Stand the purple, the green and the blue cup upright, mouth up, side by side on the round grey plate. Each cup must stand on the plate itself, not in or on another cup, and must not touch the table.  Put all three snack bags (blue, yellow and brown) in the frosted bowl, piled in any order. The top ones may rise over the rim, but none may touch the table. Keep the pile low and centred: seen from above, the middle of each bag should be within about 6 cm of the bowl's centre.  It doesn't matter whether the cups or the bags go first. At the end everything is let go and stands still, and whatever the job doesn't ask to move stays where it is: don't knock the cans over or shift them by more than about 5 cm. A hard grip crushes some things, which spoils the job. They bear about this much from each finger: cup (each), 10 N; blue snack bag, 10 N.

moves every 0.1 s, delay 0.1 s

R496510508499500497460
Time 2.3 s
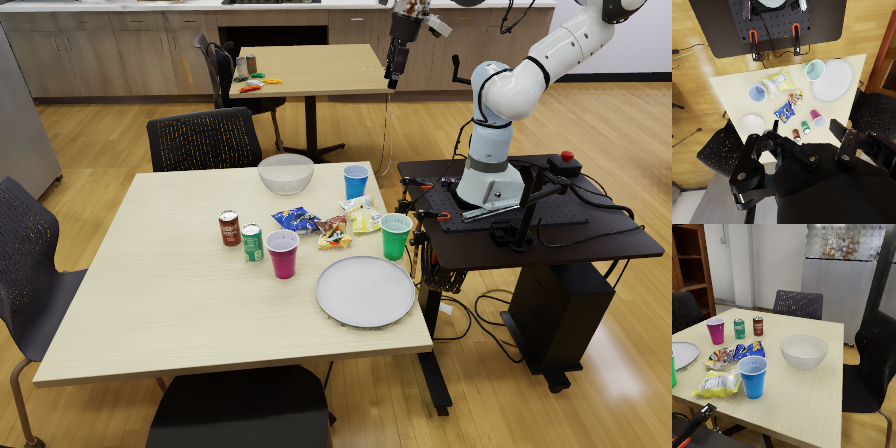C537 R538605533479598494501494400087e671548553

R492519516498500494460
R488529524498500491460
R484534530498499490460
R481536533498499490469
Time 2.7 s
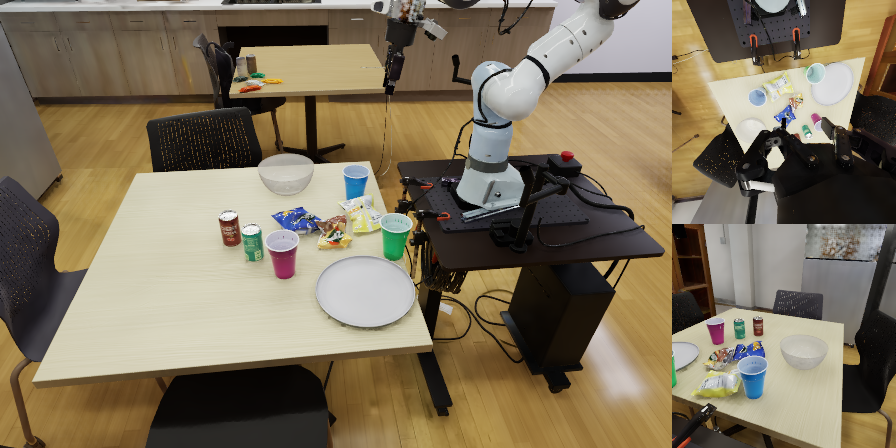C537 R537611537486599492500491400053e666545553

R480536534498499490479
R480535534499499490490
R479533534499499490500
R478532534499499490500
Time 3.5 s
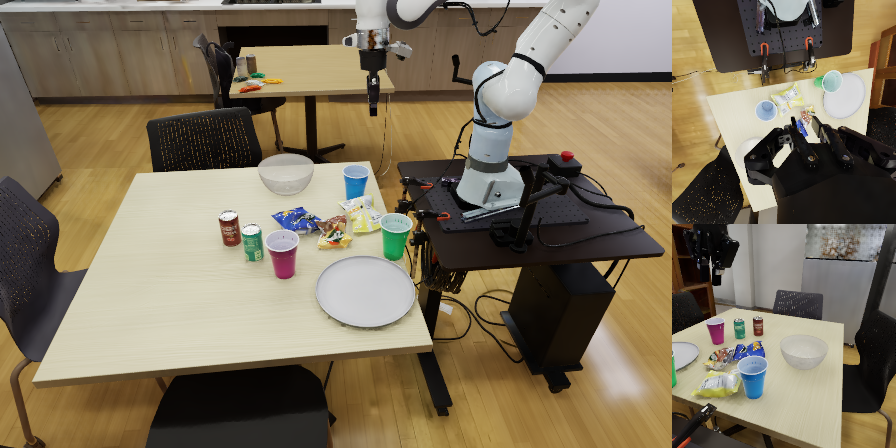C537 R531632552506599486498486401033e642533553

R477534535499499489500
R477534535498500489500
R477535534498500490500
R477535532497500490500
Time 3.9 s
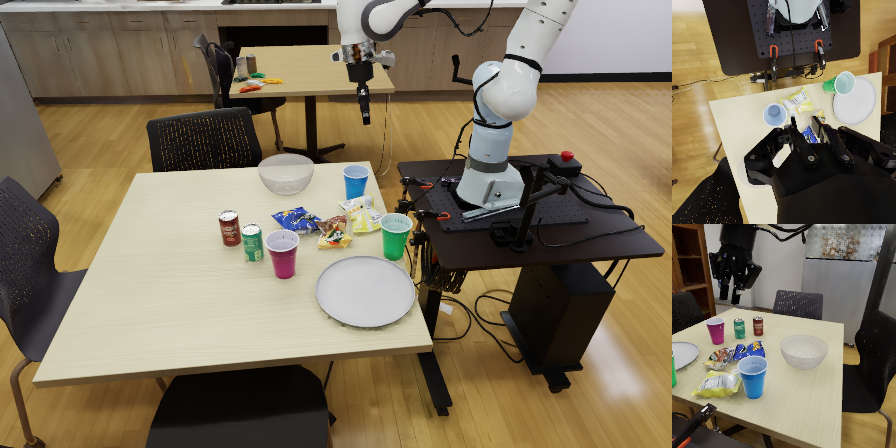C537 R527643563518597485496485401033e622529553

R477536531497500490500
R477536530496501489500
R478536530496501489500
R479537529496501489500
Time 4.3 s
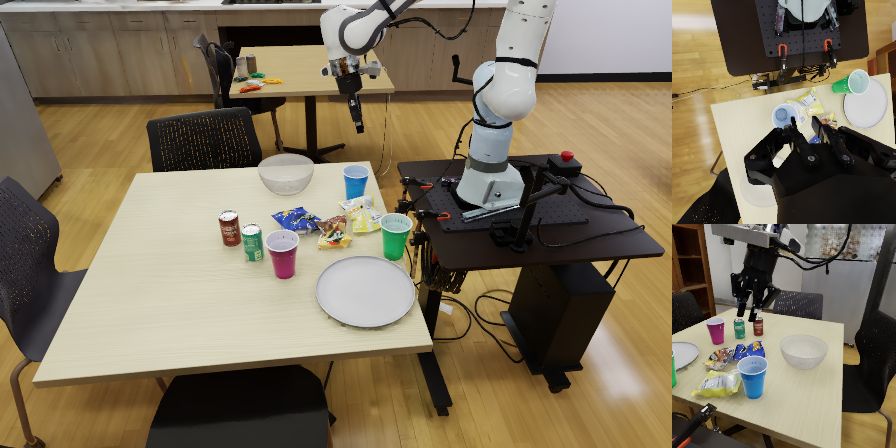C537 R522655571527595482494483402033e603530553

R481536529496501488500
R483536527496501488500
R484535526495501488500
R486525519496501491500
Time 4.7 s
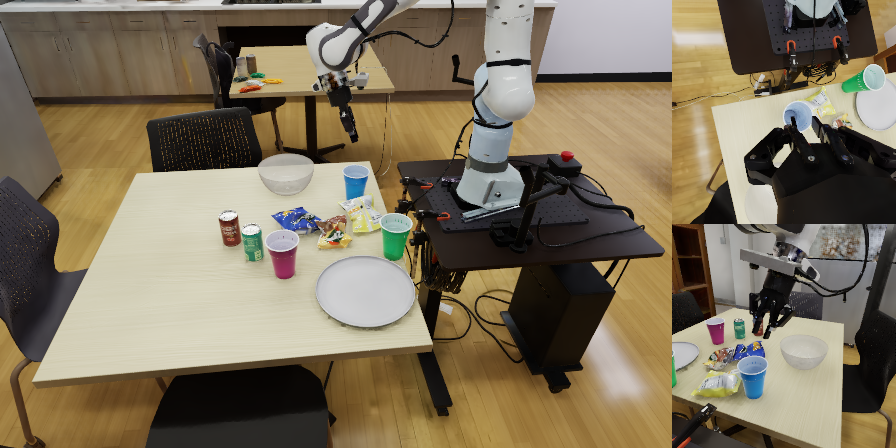C537 R519666579537591480491482402033e585536553

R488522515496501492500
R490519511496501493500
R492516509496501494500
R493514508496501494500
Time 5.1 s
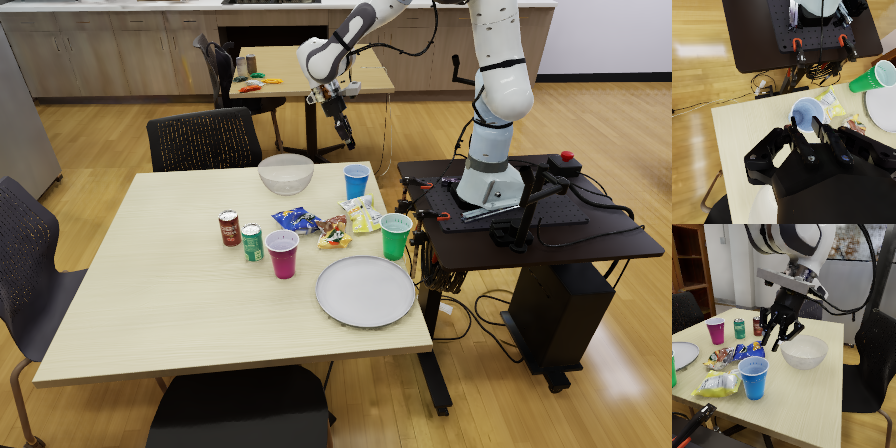C537 R518673582543588479489482402033e575541554

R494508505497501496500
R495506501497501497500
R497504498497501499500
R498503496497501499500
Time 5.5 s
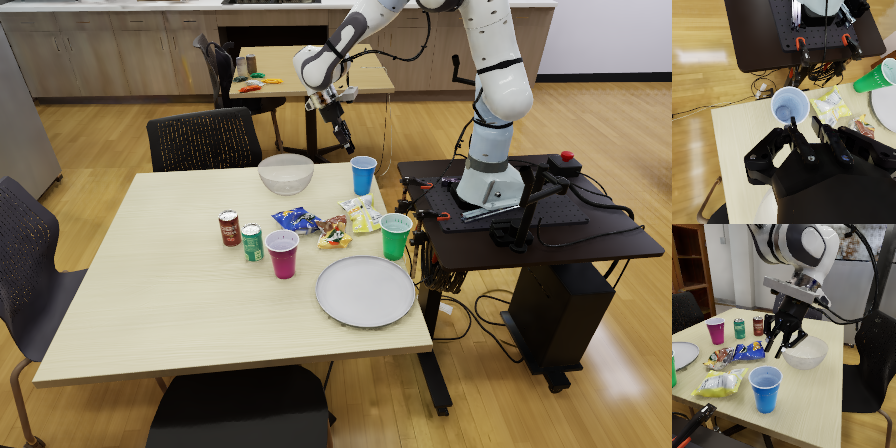C537 R518678584546586478488482402033e569545555

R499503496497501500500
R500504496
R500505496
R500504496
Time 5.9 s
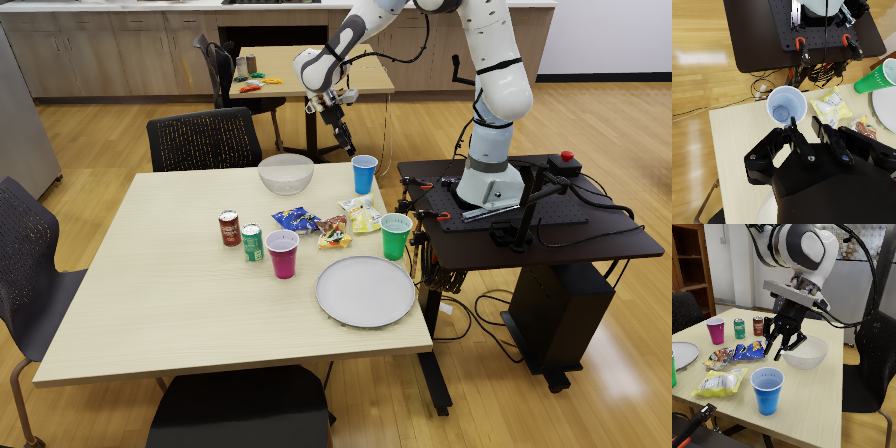C537 R519679584547585478488481402033e568546555

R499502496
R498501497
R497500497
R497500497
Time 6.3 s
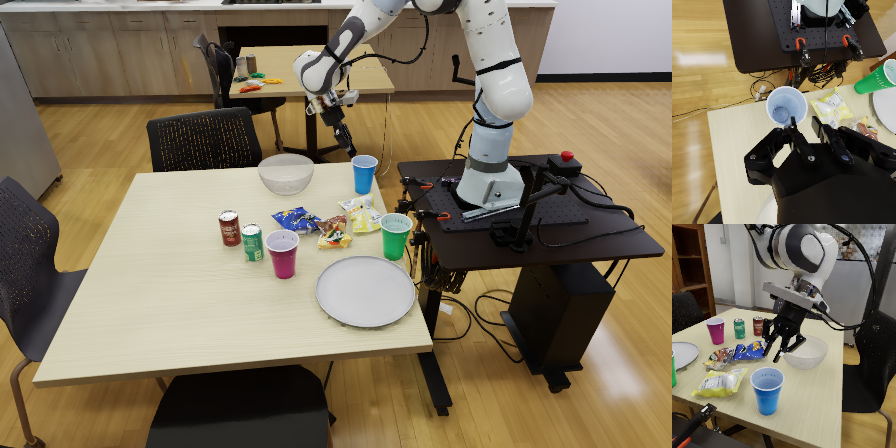C537 R519680584548585477488481403033e567546555

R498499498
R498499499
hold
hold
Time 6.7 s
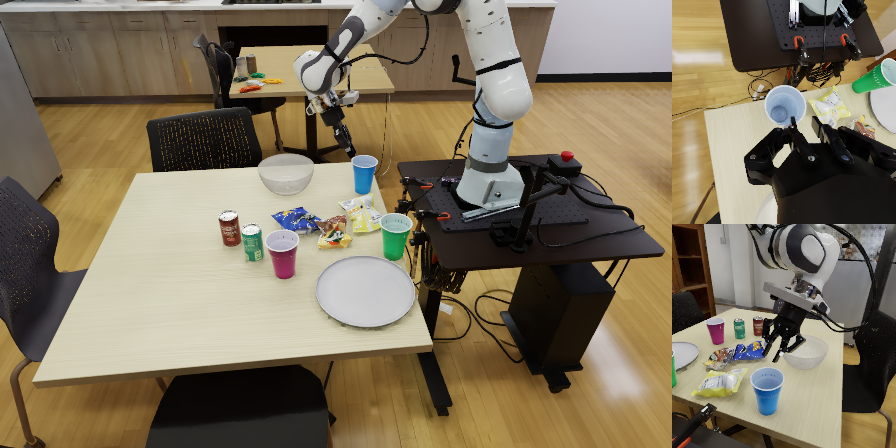C537 R519681583547585476487479403033e568546555

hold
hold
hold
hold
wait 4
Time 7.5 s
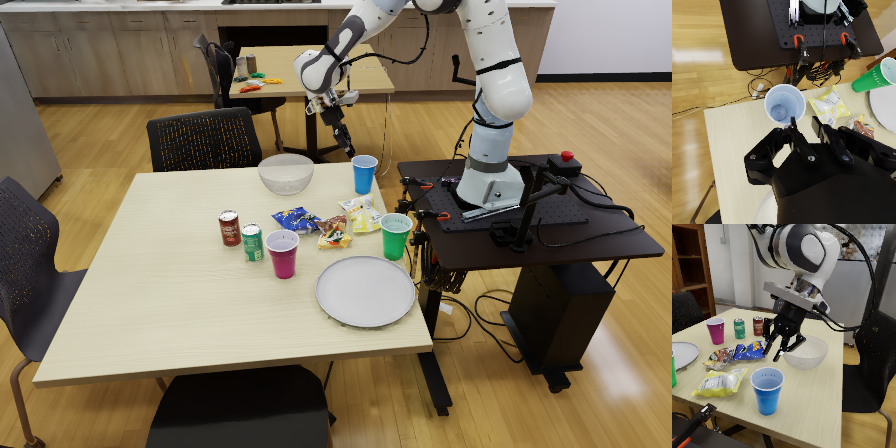C537 R518680583546585476488479403033e568546555

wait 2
R508502511
R513503522
R518504533
R521505541
R522505544
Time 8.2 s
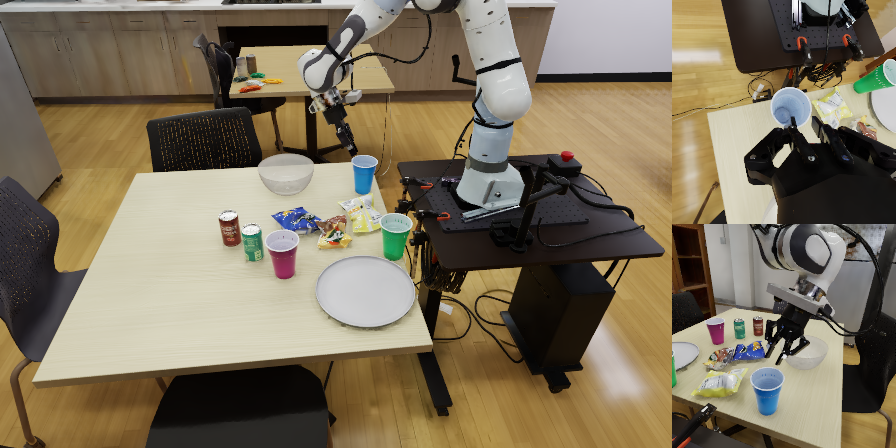C537 R521681588546585474486478403033e568546557

R522506544502498498500
R515505532502497498500
R512511519502497498500
R510517508502497498500
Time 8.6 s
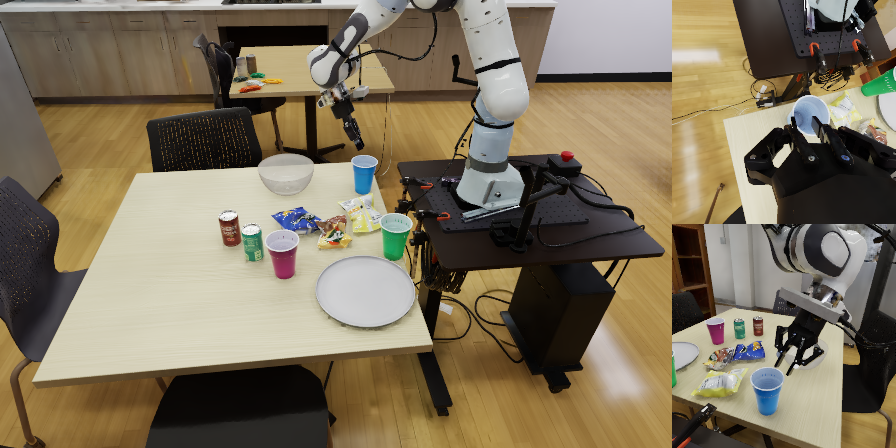C537 R527681598544585472485477404033e569546561

R511523503503497498500
R512525502502497498500
R511524501502497498500
R507518502502497498500
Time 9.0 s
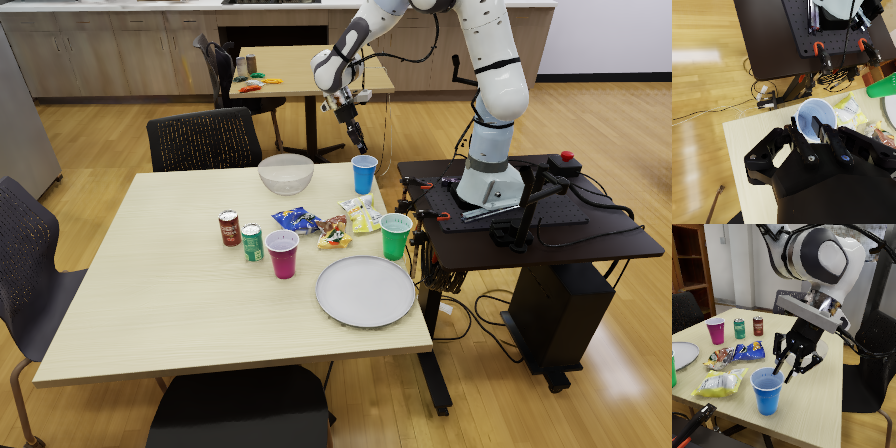C537 R530685597545585473485477404033e569546561

R505515503502497498500
R503513503502497498500
R504514503501498499500
R504514503
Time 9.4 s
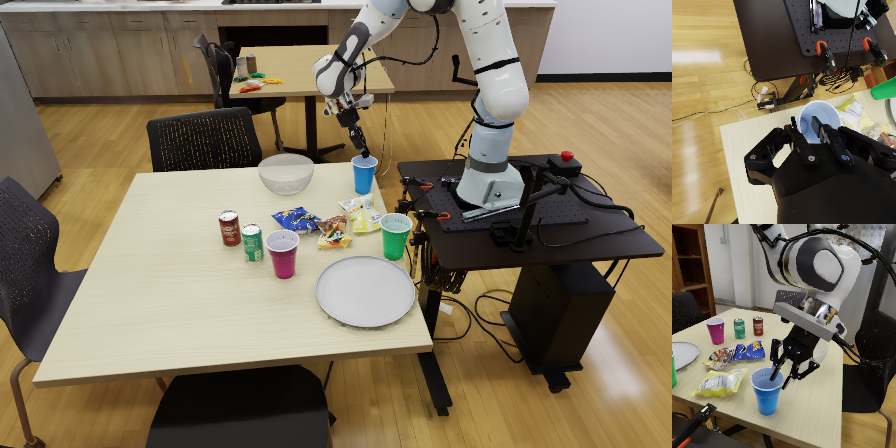C537 R532689597546585474486478403033e568547561

R504514503
R504515502
R502513502
R501510503
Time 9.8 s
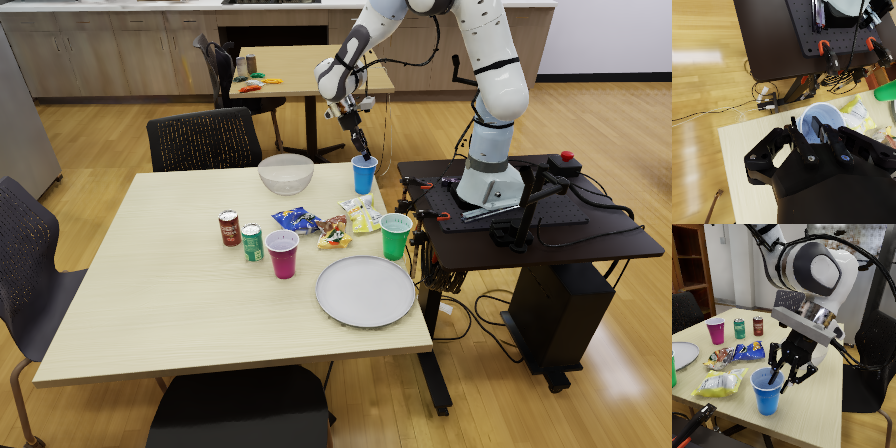C537 R533691596546585474486478403033e567548561

R499508503
R499507504501499499474
R498507504501499499474
R498507504501499499477
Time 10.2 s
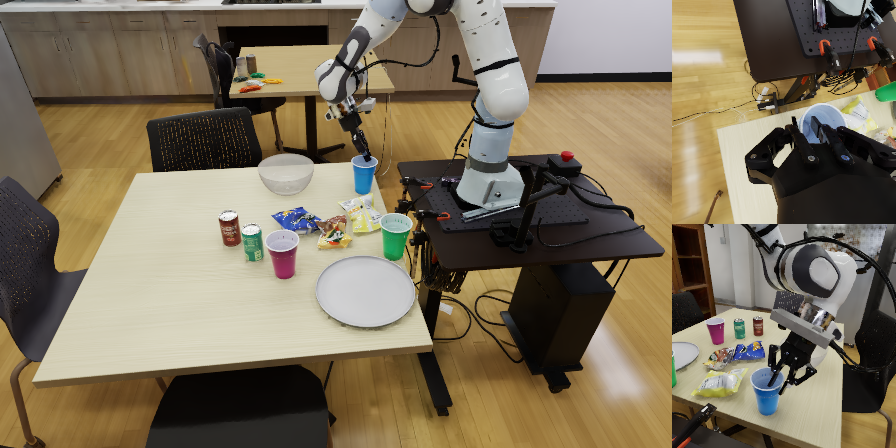C537 R533692596546585475486478403020e567548561

R498506503501499499488
R498504503
R498503503
R498503502
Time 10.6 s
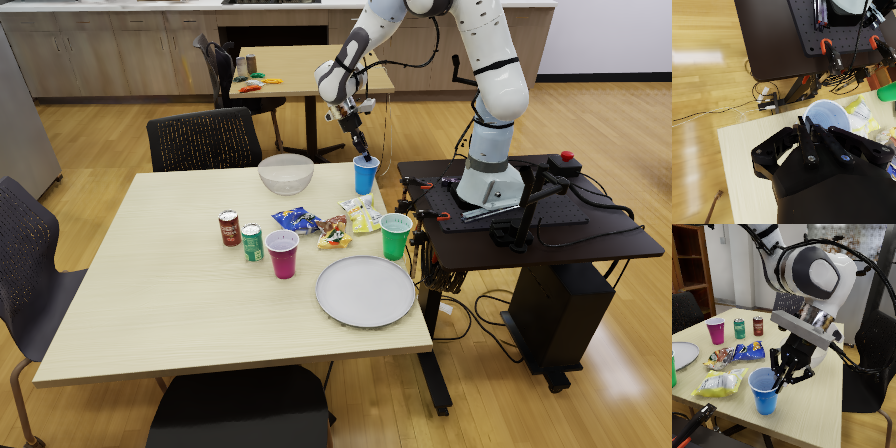C537 R533692597546585475487479403008e566548561

R499503502
R500502501
R501502500
R502501499
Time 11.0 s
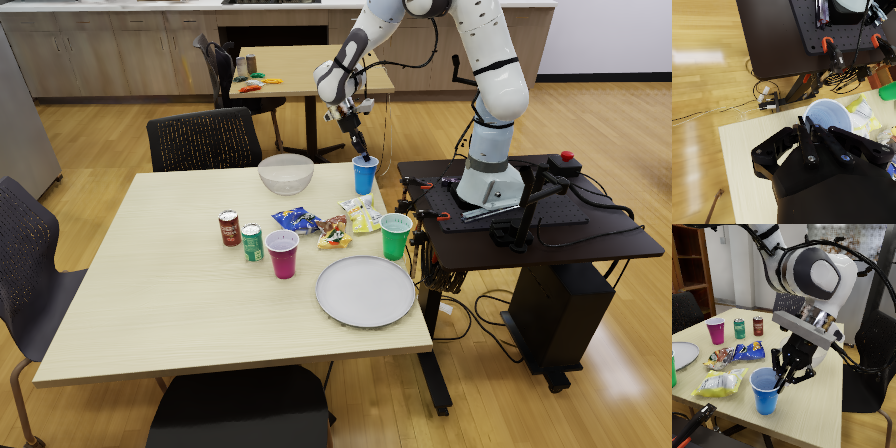C537 R533693597546585475487479403008e566549561

R502501499
R502501499
R502501499
R502501499
R503501499
R503501499
R503501499
R503501499
R503501499
R503491499
R503482499
R503466499
R503451499
R504453499
R505461498
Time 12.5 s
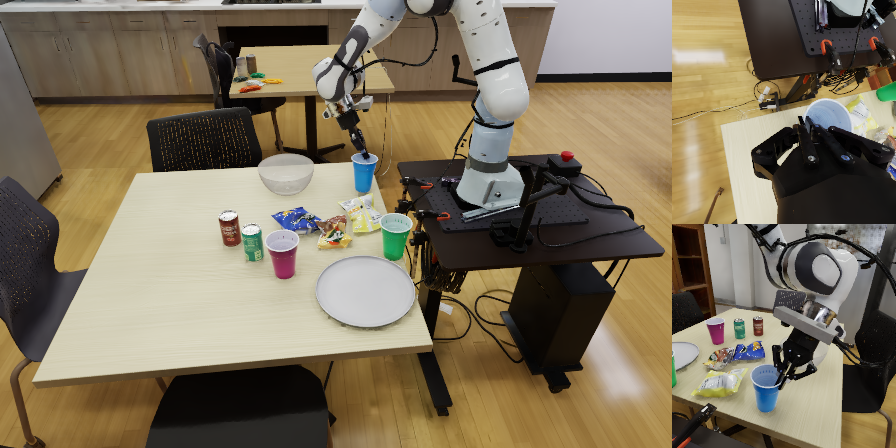C537 R531689598546585476488479403008e567548560

R508473497
R510481497
R509487497
R506492497
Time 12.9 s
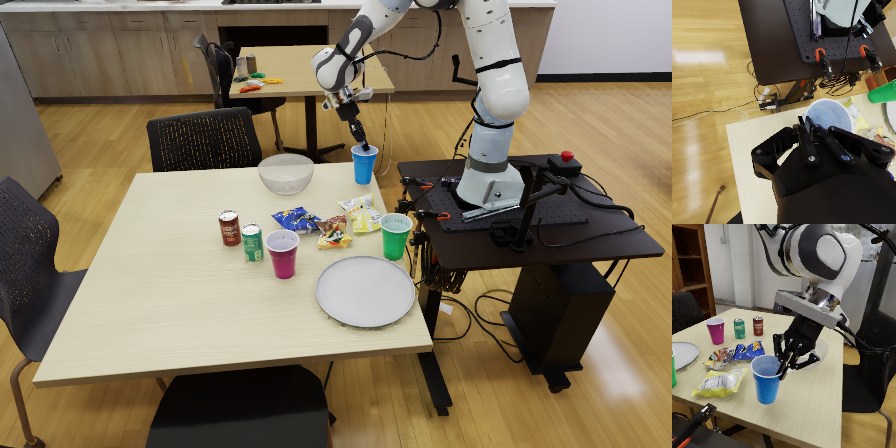C537 R532682598547585476488479403008e571545560

R504496497
R502499498
hold
hold
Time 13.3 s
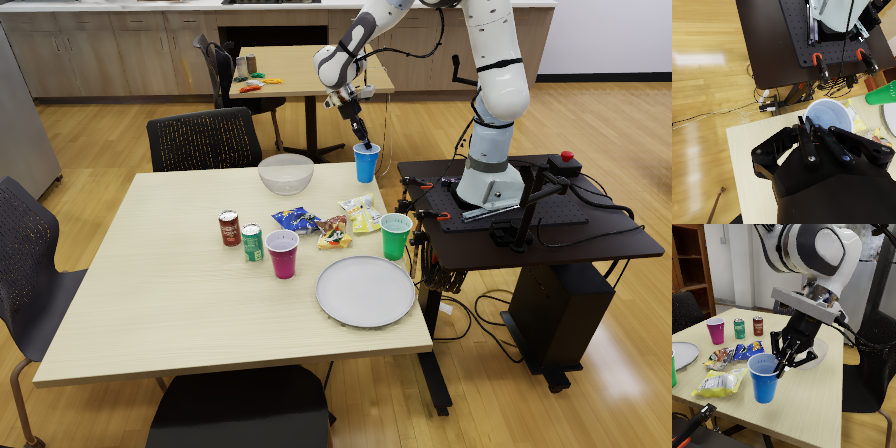C537 R533680597547585475487479403008e573543560

R499501502
R498501502
R498501502
R498501501
R498501501
R498501501
R498501501
R498501501
R498501501
R498501501
R498501501
R498501502
R498501502
R499501501
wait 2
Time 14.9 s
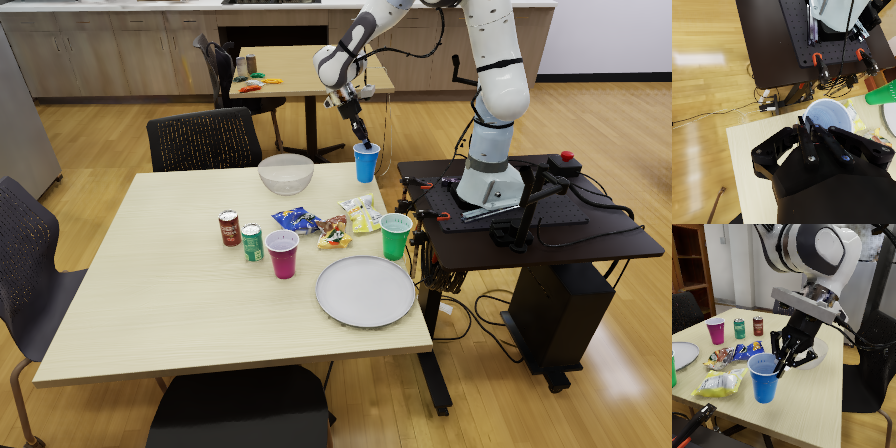C537 R533680597547585476487479403008e573543559

hold
R499493489
R498485477500499500500
R496478464
R498472454
R502471448499499499500
R505471446
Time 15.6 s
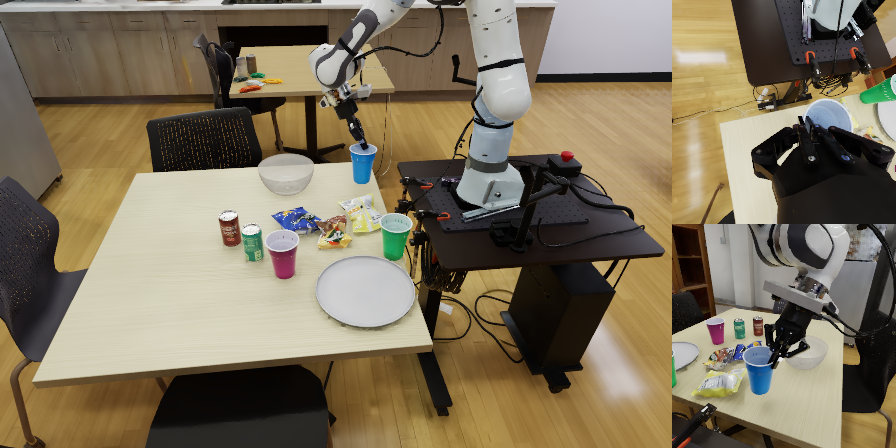C537 R529676588547586478489480403008e576541556

R507474446
R507477446
R507480446499500499500
R507482446
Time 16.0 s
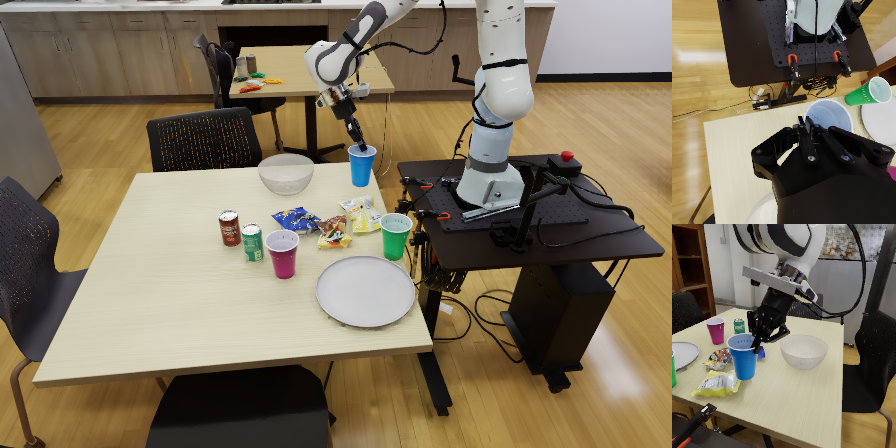C537 R528671573547586479491481402008e582537553

R507483445
R506485443498501499500
R506486442497501499500
R505487442497502499500
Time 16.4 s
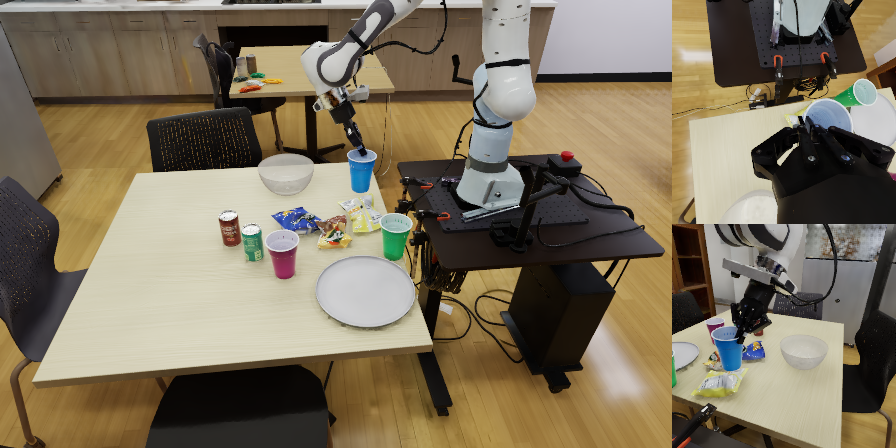C537 R526668559547586481494482402008e585535550

R505489442497502499500
R505490443497502499500
R505492443497502499500
R504493443497502499500
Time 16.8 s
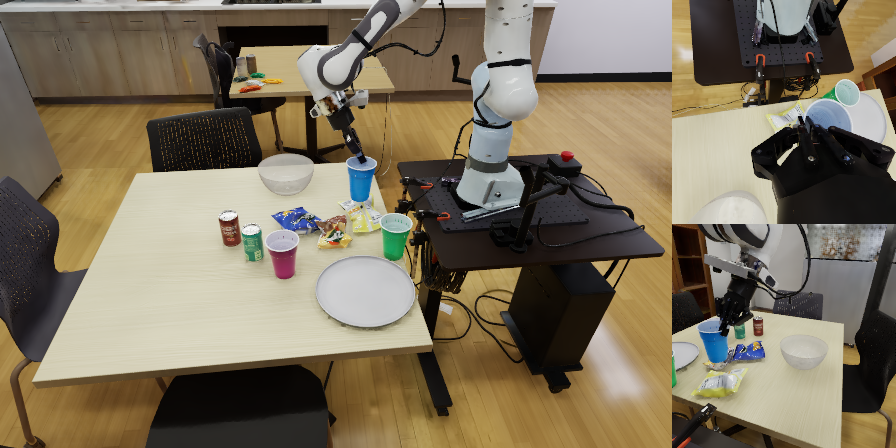C537 R525667544548586481495481402008e587534547

R503494444498502499500
R502495445
R501497445
R498498446498502500500
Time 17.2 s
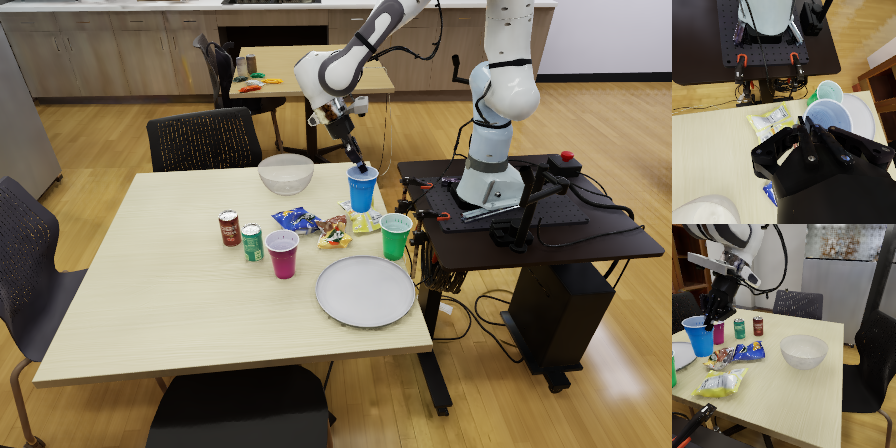C537 R526666531549585481495481402008e587534544

R497499446
R495501446
R494503446498502500500
R493506446
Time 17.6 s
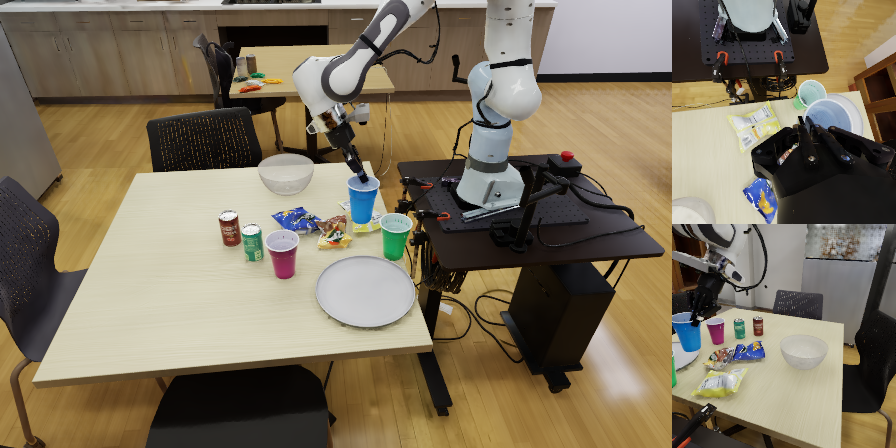C537 R525666516548586481496481402008e587534541

R493508446498501499500
R493509446
R492510446
R492510445499501498500
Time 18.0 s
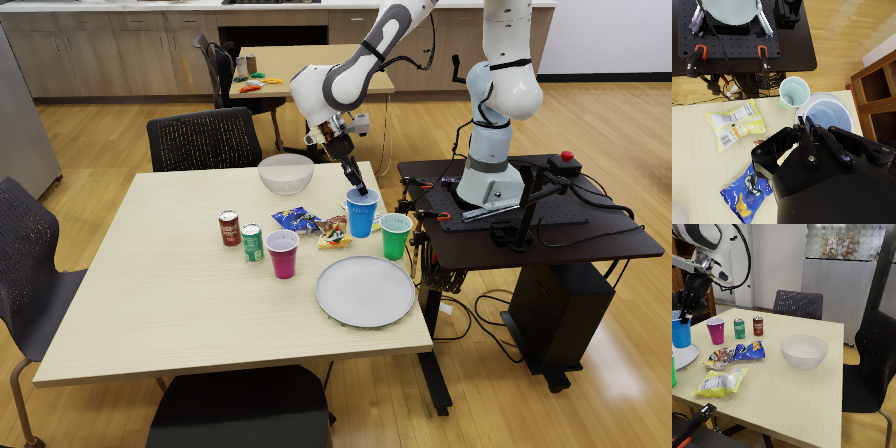C537 R524667502548586481498480402008e584536537

R492511445
R492511445
R492513445
R492513446
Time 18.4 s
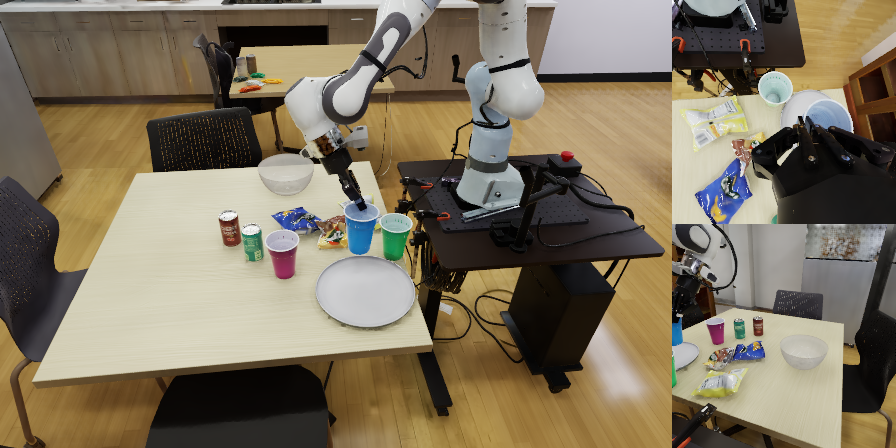C537 R523670487548586482499480402008e580539532

R492515446498502498500
R492515446
R492517446499501498500
R492518446
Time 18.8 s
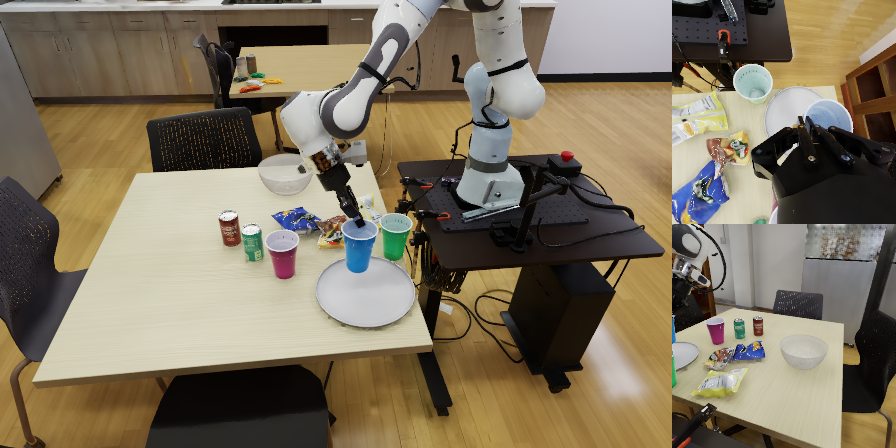C537 R521674471548586483500480402008e574544526

R493522448
R493523452498502498500
R494521462498502498500
R496522474498502497500
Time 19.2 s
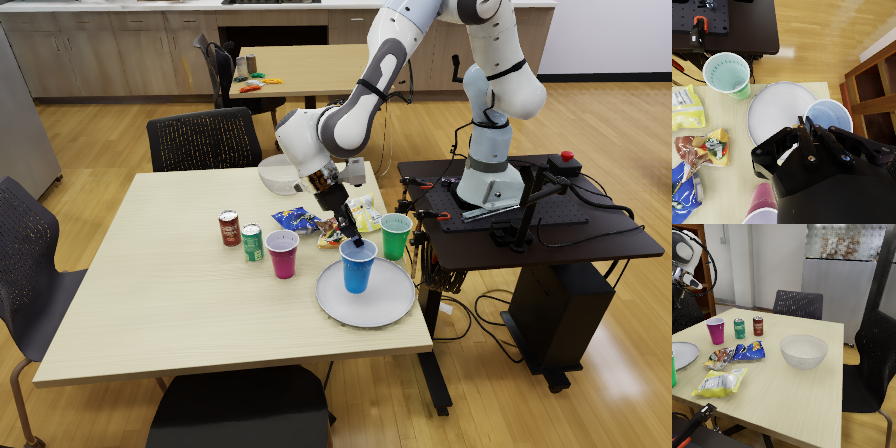C537 R520679460548586484501481402008e570548521

R497522483498502497500
R498521489498503498500
R498519490498503498500
R500516491498502498500
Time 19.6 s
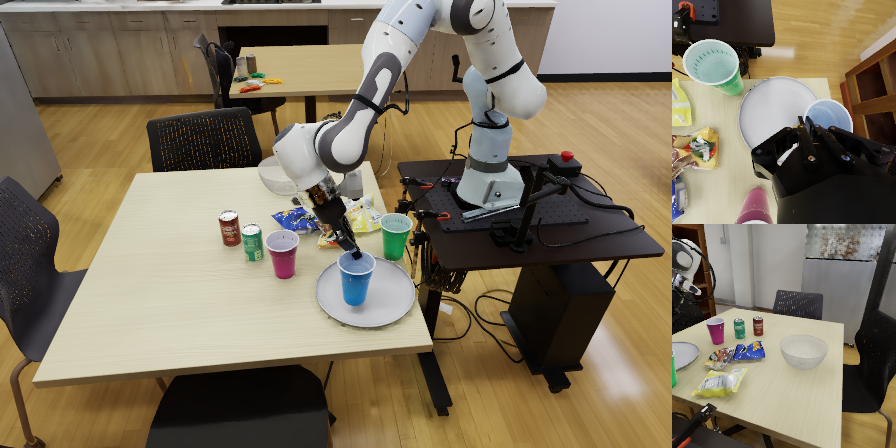C537 R519686457548586484501481402008e566553518

R500510491498502498500
R500509491498502498500
R501508491498502498500
R501510492498502499500
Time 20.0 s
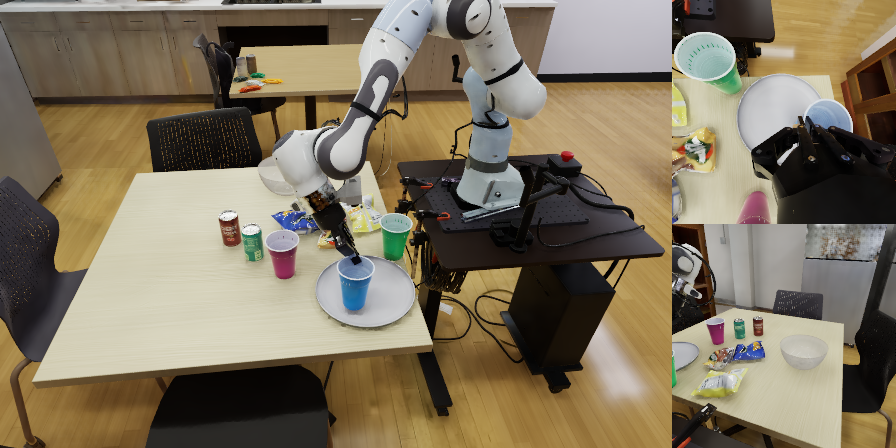C537 R518688457549586484501481402008e565555517

R501511492498502499500
R501510492498502498500
R502507492497502498500
R501504492497501498500
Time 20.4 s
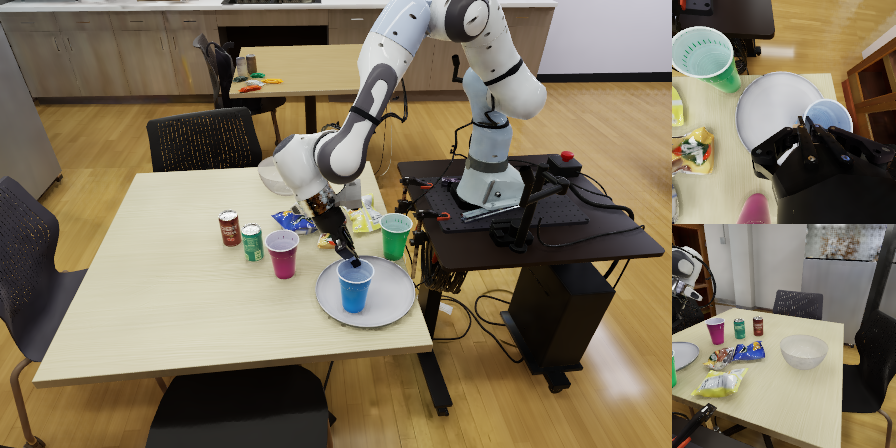C537 R518691457549586484500482402008e564556516

R501502492497501499500
R501501492497501499500
R502501493497501499500
R502501494
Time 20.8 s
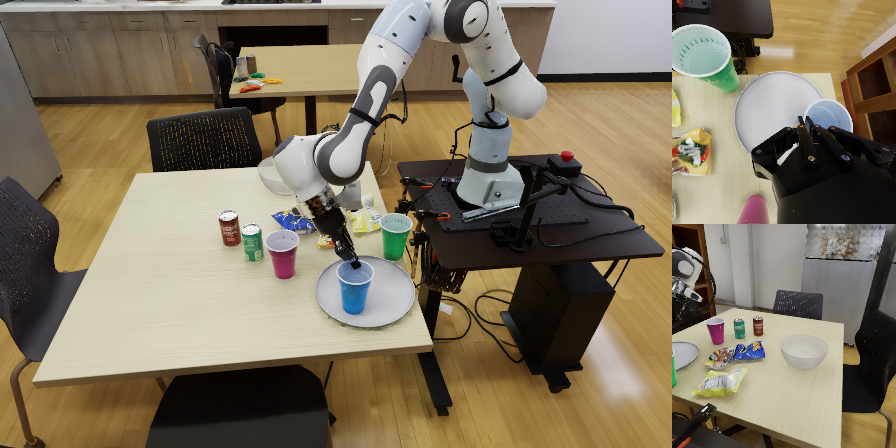C537 R518691456549586483500481402008e563556516

R501501496
R500501498
hold
hold
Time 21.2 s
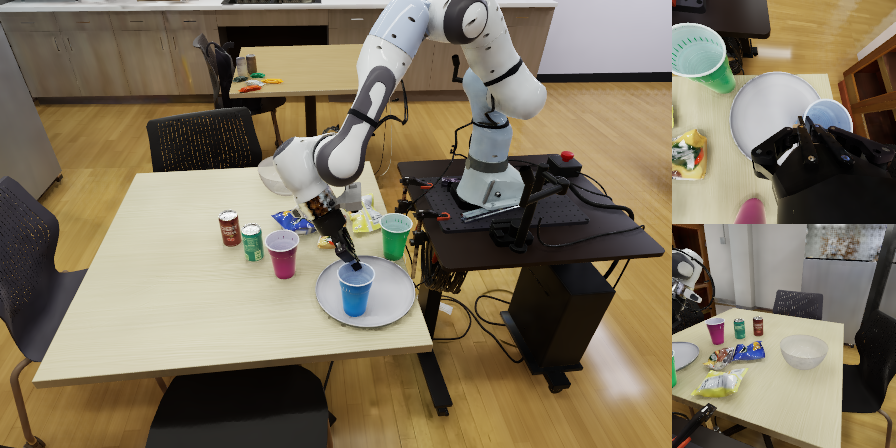C537 R519691454549585481499479402008e563557516

hold
hold
R500500501500500500525
R500500501500500500525
R500500501500500500522
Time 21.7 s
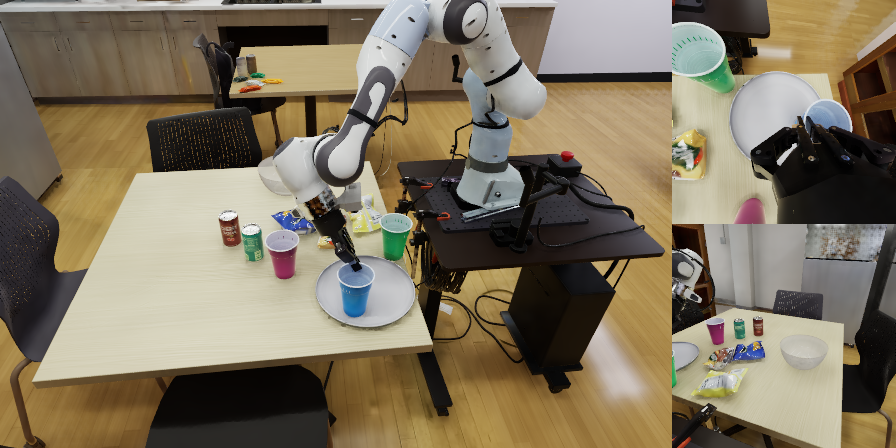C537 R519691454549585481499479402015e563557516

R500500501500500500512
hold
hold
hold
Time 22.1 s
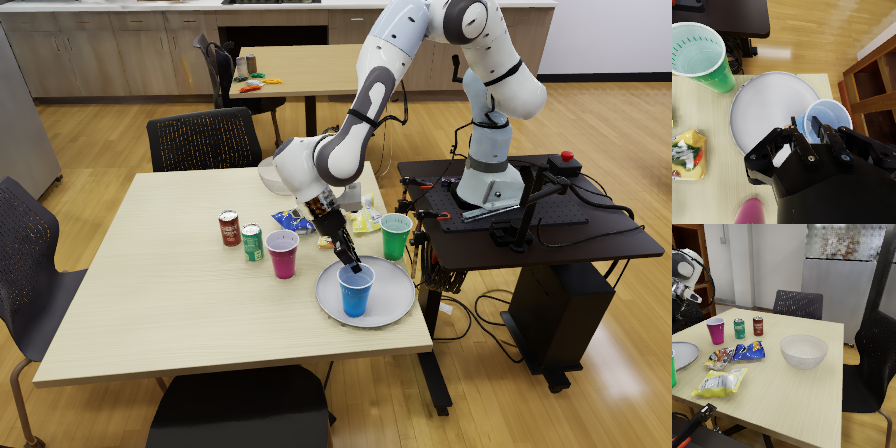C537 R519691454549585481499479402033e563557516

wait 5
R494488503
R487477505
R480466509500501499500
R478457513501502499500
R474458521502504498500
R472463527503506498500
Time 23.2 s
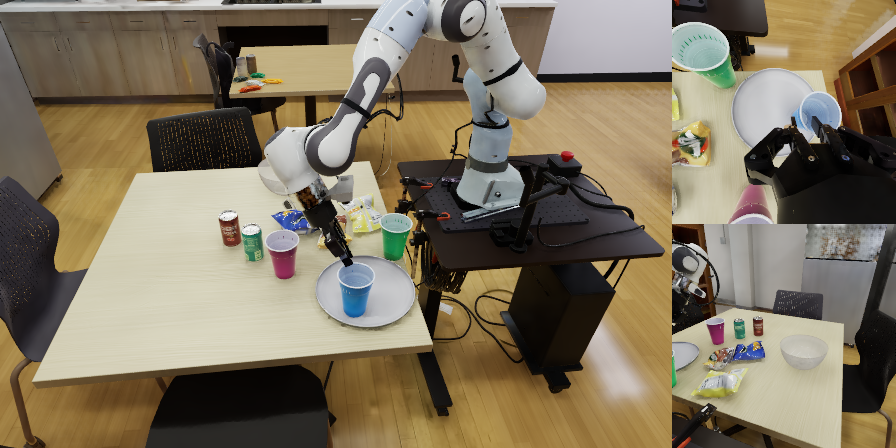C537 R512685455548585478497477403033e563556518

R470472532503507498500
R469478534503508498500
R469482535503509498500
R469484534503509498500
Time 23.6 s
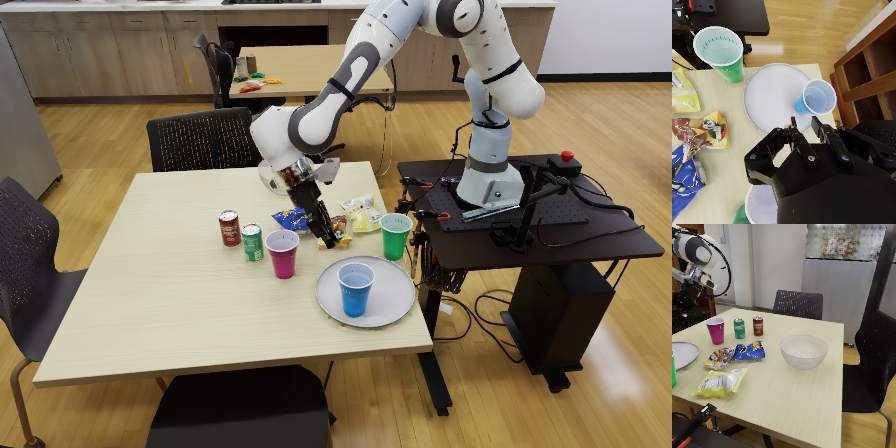C537 R500677465545585474490476403033e562554523

R469486533503509497500
R469487531503509497500
R467490530503510497500
R466493530503510497500
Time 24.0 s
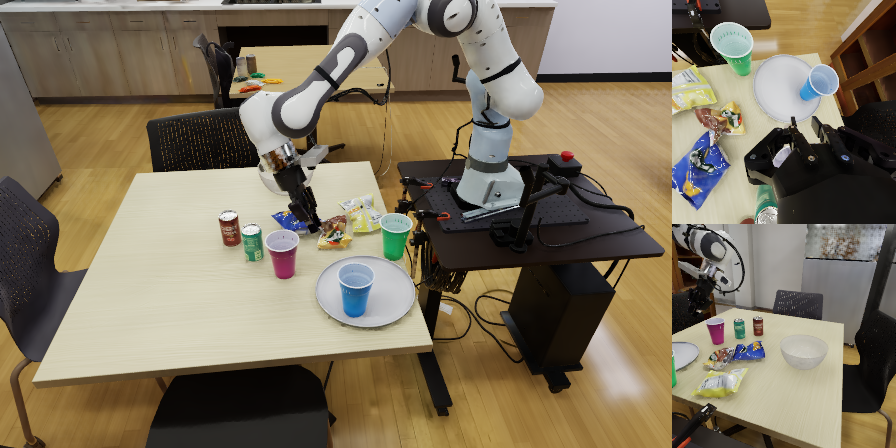C537 R490674475542586471481477405033e560555527

R466496530502510496500
R466497529502510496500
R465499529501510496500
R466500527501510496500
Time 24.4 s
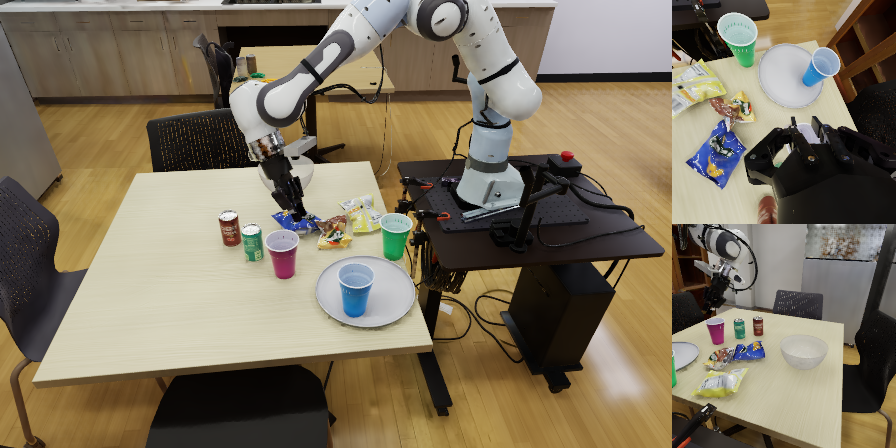C537 R481673483539586468473477406033e557558530

R475500519501507496500
R479504515501506496500
R483506511501506496500
R485507509501506496500
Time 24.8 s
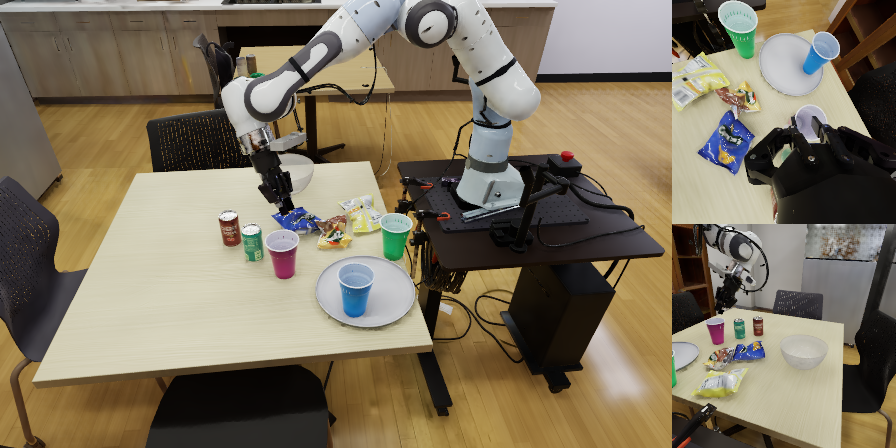C537 R472674490537586465467477409033e553562533

R487507509501505496500
R493507505501504497500
R498506500501503497500
R502506497502502497500
